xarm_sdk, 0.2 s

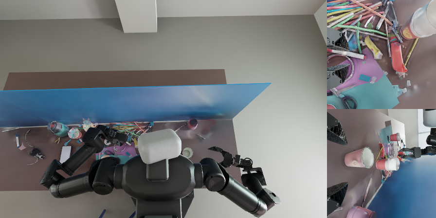R 138 -311 109, 30 90 -31, 95 -31 0, 77. L 242 266 97, -8 -26 -96, -94 34 -2, 25. Camera -16 -28 1380, 36 0 -93, -1 -100 -1
right.set_servo_cartesian([137.6, -311.4, 108.6, -179.7, -72.0, 71.5])
right.set_gripper_position(707)
left.set_servo_cartesian([242.2, 266.1, 96.8, -178.9, -15.9, -110.1])
left.set_gripper_position(232)

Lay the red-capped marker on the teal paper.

right.set_servo_cartesian([137.4, -311.2, 108.6, -179.7, -72.0, 71.4])
right.set_gripper_position(709)
left.set_servo_cartesian([233.6, 240.4, 70.8, -179.9, -11.2, -121.1])
left.set_gripper_position(223)
